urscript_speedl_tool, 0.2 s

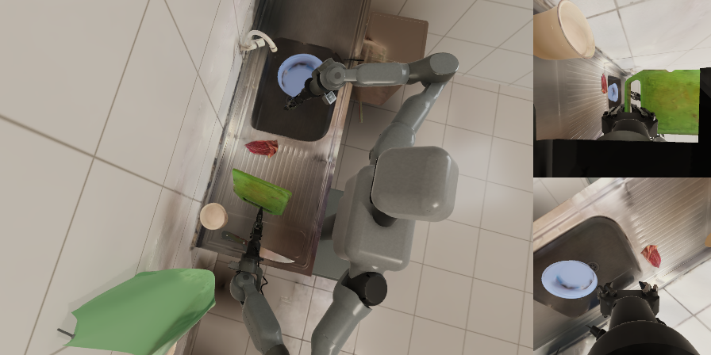R 101 1286 586, -42 90 9, -65 -23 -72, 81. L -24 1219 119, 18 15 97, 8 -99 14, 22. Camera 1578, 0 98 20, 100 0 0

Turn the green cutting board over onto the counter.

speedl(in_tool([-0.002, 0.078, 0.035, -0.23, 0.09, -0.07]), a=5) # right
rq_move(20) # right
speedl(in_tool([0.003, 0.001, 0.001, 0.00, 0.00, 0.00]), a=5) # left
rq_move(255) # left
